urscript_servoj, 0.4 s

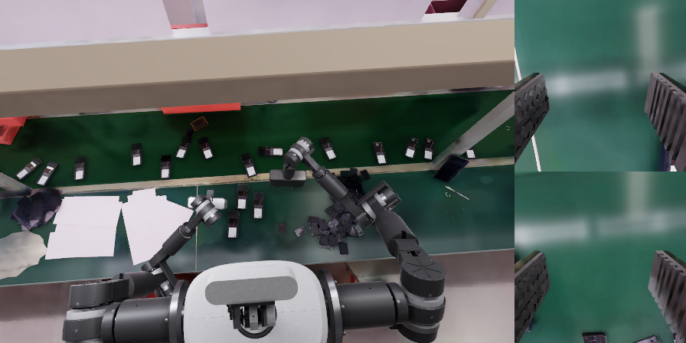R joints -48 82 47 -86 34 111 51, 482 -155 78, 1 0 -100, -10 -99 0, 58. L joints -98 -97 147 -115 11 115 -45, 430 167 70, 27 -3 -96, -12 -99 0, 57. Camera 14 -15 1316, 41 -2 -91, -7 -100 -1
servoj([-0.8432, 1.4306, 0.8286, -1.5002, 0.5974, 1.9384, 0.8886]) # right
rq_move(70) # right
servoj([-1.7048, -1.6975, 2.5604, -2.0056, 0.1872, 2.0049, -0.7865]) # left
rq_move(73) # left

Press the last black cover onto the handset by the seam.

halt
